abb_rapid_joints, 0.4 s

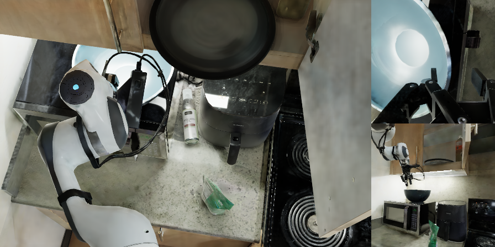R joints 16 8 5 -89 -10 114 -61, 649 215 452, 34 -2 -94, -94 6 -34, 52. Camera 162 -20 1532, 38 3 -92, 9 -100 0
MoveAbsJ [16.4,7.6,5.2,-88.6,-10.2,114.4,-61.4], vmax, fine, tool0;
g_MoveTo 51.8;

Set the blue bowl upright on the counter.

MoveAbsJ [16.4,9.5,5.5,-85.5,-9.2,112.5,-63.7], vmax, fine, tool0;
g_MoveTo 52.7;
